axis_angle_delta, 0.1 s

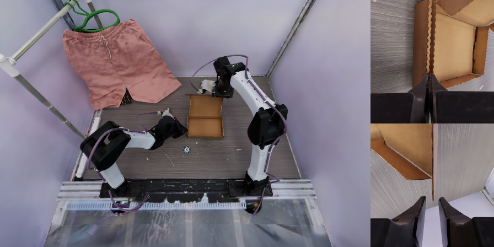R 438 -220 177, 33 -2 -94, 94 -6 33, 16. L 307 -1 47, 65 -52 -55, 2 -71 70, 0. Camera -116 -7 855, 49 1 -87, -1 -100 -1

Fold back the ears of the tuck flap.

right position: 0.0 0.0 -0.9; rotation: 0.44 0.40 -0.80 1.2; gripper: 0.8
left position: 0.0 0.0 0.0; rotation: 0.35 -0.50 0.79 0.1
